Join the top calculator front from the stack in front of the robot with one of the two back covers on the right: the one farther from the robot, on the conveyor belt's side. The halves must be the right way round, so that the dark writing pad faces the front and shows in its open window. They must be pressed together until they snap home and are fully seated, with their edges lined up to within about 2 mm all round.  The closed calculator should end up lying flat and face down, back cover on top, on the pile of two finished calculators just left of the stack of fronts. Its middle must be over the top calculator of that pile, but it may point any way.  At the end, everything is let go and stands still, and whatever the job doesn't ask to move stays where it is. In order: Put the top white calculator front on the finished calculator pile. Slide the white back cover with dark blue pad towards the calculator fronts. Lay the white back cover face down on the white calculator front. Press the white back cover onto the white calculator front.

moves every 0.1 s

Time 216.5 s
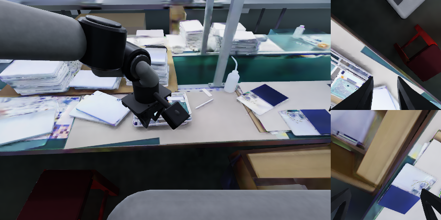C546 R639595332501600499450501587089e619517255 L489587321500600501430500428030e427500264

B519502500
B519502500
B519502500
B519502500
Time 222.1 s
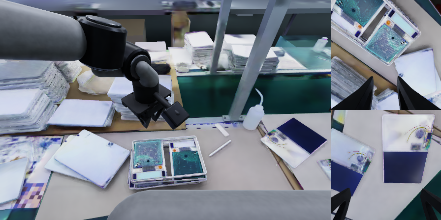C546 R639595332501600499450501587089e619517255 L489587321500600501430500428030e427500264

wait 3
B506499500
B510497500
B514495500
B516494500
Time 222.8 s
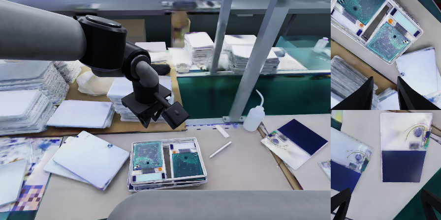C546 R639595332501600499450501587089e619517255 L489587321500600501430500428030e427500264

B517493500
B517493500
B517492500
B517492500
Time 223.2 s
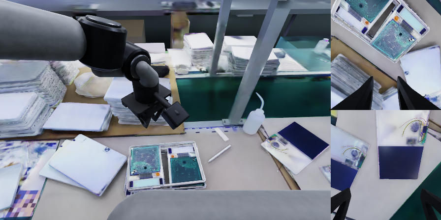C546 R639595332501600499450501587089e619517255 L489587321500600501430500428030e427500264

B516492500
B516493500
B516493500
B517493500
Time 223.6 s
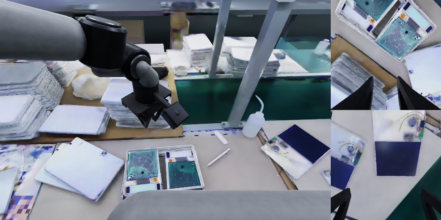C546 R639595332501600499450501587089e619517255 L489587321500600501430500428030e427500264

B513495500
B508496500
hold
hold
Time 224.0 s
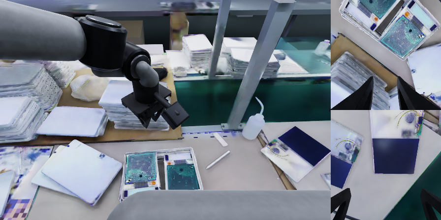C546 R639595332501600499450501587089e619517255 L489587321500600501430500428030e427501265

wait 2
L511511497500506500492
L521521494500512500492
L526525492499514500500
L525526491499513500500
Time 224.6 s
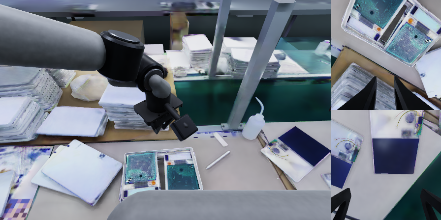C546 R639595332501600499450501587089e619517255 L497593319499600501421500439022e430503271

L526525494500514500500
L524524493499513500500
L525524492500513500500
L526526493500514500500
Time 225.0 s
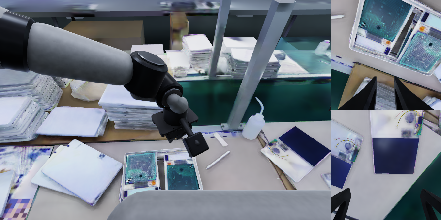C546 R639595332501600499450501587089e619517255 L507602316499600501411500455022e435508282

L525525492499513500500
L525525493500513500500
L526525492500513500500
L524523492499512500500
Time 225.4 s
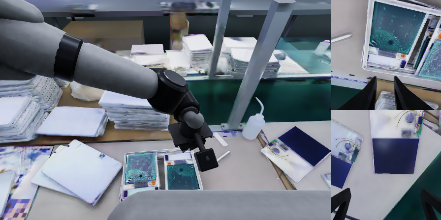C546 R639595332501600499450501587089e619517255 L517612314499600501404499471022e442514291

L515515495500508500500
L512512497500506500500
L512513497500507500500
L512513497500507500500
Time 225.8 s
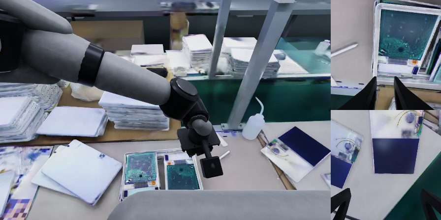C546 R639595332501600499450501587089e619517255 L522616313499600501402499480022e447517296

L510511495500505500500
L508509497500504500500
L506508498500503500500
L505507499500503499500
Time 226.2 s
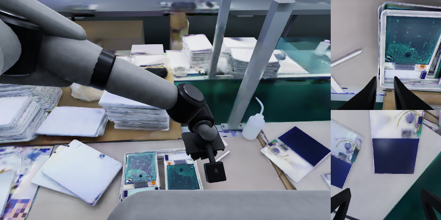C546 R639595332501600499450501587089e619517255 L525619312499600501401499485022e450520298

L504506499
L504506499500502500500
L504506499500503500500
L504506499500503500500
